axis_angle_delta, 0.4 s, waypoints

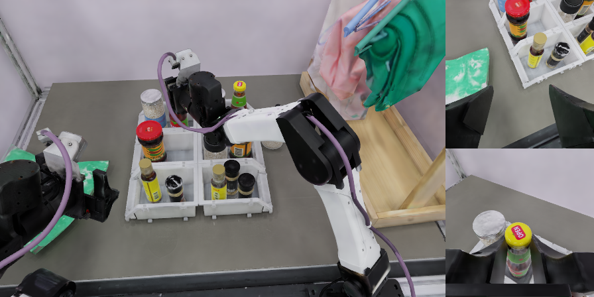R 510 76 173, 87 48 -12, 48 -88 0, 33. L 195 222 202, 84 -34 -41, -38 -93 0, 81. Camera -197 -7 765, 64 -4 -76, -6 -100 0

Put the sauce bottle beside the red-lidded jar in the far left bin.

right position: 0.0 0.0 0.2; rotation: -0.86 0.48 -0.16 0.9; gripper: 6.2
left position: 0.0 0.0 0.0; rotation: -0.91 0.22 0.34 0.4; gripper: 8.2
